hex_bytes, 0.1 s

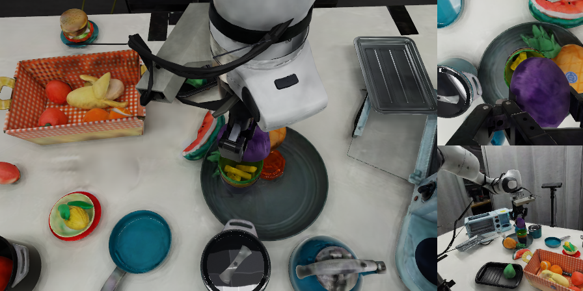R 36 419 223, 0 100 0, 37 0 93, 57. Camera 617, 0 89 45, 100 1 0

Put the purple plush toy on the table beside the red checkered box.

800800800800800800CE8
